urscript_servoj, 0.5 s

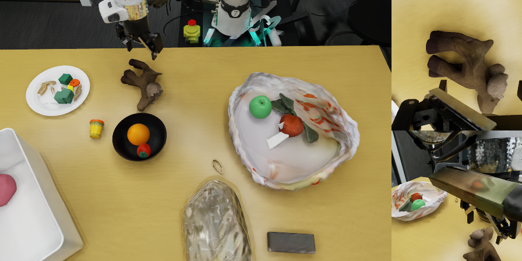R joints -43 -6 0 -140 -2 137 -20, 351 -324 147, 1 -2 -100, 38 93 -2, 84. Camera 985 -129 818, -47 -1 -88, -3 100 0
servoj([-0.7513, -0.1120, 0.0085, -2.4454, -0.0344, 2.3847, -0.3456])
rq_move(0)

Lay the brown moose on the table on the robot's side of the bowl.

servoj([-0.7466, -0.1193, 0.0065, -2.4043, -0.0144, 2.3128, -0.3657])
